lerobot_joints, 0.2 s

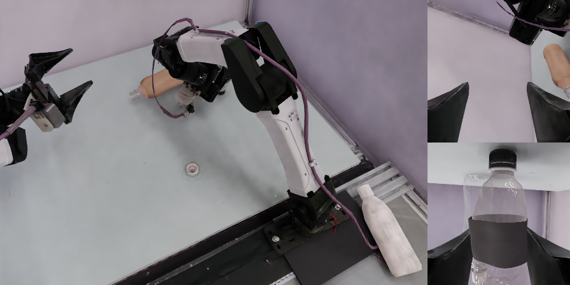R joints 16 130 103 -60 43 -96, 470 -321 91, 23 -65 -72, 94 34 -1, 57. L joints -12 119 71 73 73 48, 455 44 248, 5 -99 13, -32 -14 -94, 73. Camera -119 -2 700, 50 -25 -83, -44 -90 0
{"right_j1.pos": 15.6, "right_j2.pos": 130.4, "right_j3.pos": 102.7, "right_j4.pos": -59.6, "right_j5.pos": 43.0, "right_j6.pos": -95.8, "right_grip.pos": 67, "left_j1.pos": -12.4, "left_j2.pos": 119.4, "left_j3.pos": 70.6, "left_j4.pos": 72.7, "left_j5.pos": 72.5, "left_j6.pos": 47.8, "left_grip.pos": 85}

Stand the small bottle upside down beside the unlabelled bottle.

{"right_j1.pos": 15.6, "right_j2.pos": 130.4, "right_j3.pos": 102.7, "right_j4.pos": -59.6, "right_j5.pos": 43.0, "right_j6.pos": -95.8, "right_grip.pos": 28, "left_j1.pos": -12.4, "left_j2.pos": 119.4, "left_j3.pos": 70.6, "left_j4.pos": 72.7, "left_j5.pos": 72.5, "left_j6.pos": 47.8, "left_grip.pos": 86}
